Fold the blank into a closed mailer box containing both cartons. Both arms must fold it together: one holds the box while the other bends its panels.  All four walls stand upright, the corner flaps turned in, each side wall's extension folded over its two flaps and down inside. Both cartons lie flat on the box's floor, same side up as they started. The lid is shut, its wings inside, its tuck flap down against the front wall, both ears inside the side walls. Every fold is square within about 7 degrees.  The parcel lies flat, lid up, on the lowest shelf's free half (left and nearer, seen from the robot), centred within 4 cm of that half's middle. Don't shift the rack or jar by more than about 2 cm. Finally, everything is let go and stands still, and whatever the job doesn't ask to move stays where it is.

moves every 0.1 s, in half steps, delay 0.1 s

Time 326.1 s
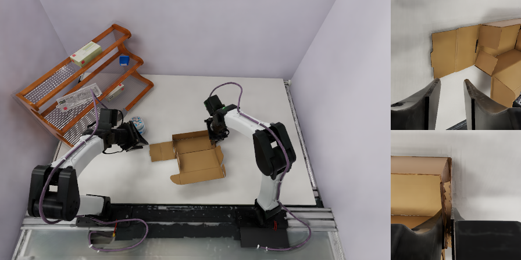C559 R533736373487597522598508521007 L459723362549574545576438519029

R502500499497500509494 L512494499501508494500
L510496501501506494500
L508498502
L504498502
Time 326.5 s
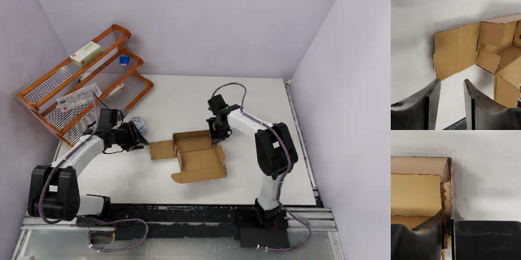C559 R533736373482596521597513520007 L460722361552573544575436517029

L502500503
L501502502
hold
hold
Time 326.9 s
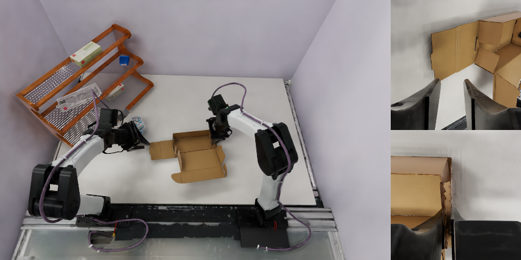C559 R533736373482596521597513521007 L461722361553573544575435516029

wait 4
L499498503
L502510503
L502524503502500499500
L504538502501500497500
L505550497499498496500
L505556489
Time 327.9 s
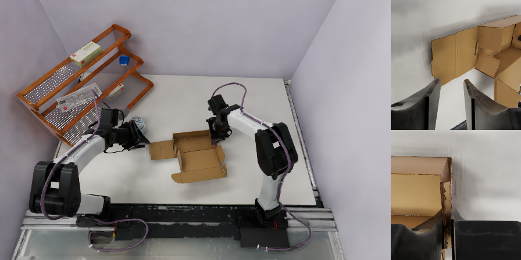C559 R533736373482596521597513521007 L461724363553572545574435515029

L505554489498500494500
L507548493500500493500
L508548494499500491500
L507536493500498493500
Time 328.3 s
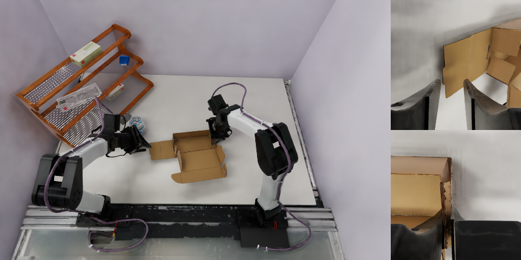C559 R533736373482596521597513521007 L461732363554571545574434515029

L506522494498498494500
L514510496
L523508495
L531510492495498496500
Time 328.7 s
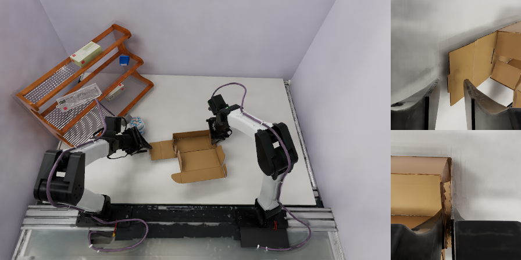C559 R533736373482596521597513521007 L462734364555570546573433514029

L533512492495498496500
L531512496494496499500
L526514500496494501500
L517506501496492501491
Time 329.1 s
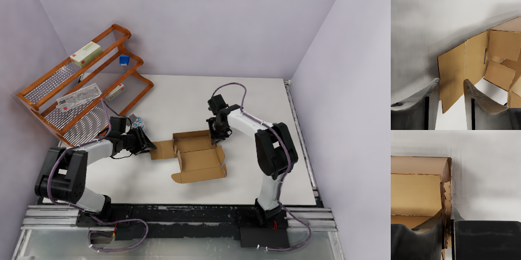C559 R533736373482596521597513521007 L467735363558569544572431513029

L508496502497492502491
L501488502497492502483
L499482503498494501489
L501476502498494501482
